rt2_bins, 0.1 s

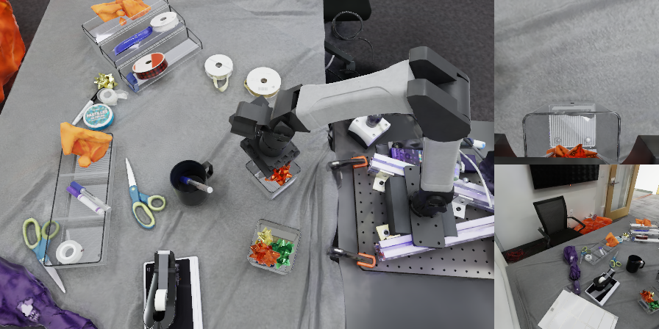R 345 -57 74, 12 -17 -98, -73 -68 3, 46. Camera 393 339 886, 3 -45 -89, -100 -7 1

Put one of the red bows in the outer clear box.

0 128 128 126 128 128 128 102
